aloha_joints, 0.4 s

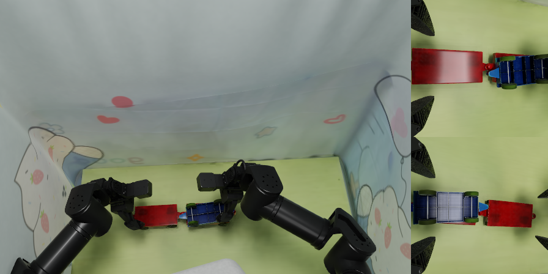R joints -53 -31 63 -102 7 52 74, 447 -41 140, -4 37 -93, 100 10 0, 92. L joints -38 49 -48 -101 -8 37 -74, 451 195 103, 0 -38 -93, -100 -1 0, 92. Camera 52 -16 1376, 47 -1 -88, -5 -100 -2
[-0.656, 0.848, -0.833, -1.760, -0.135, 0.652, -1.285, 1.00, -0.924, -0.547, 1.097, -1.779, 0.125, 0.910, 1.291, 1.00]

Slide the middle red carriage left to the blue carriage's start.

done
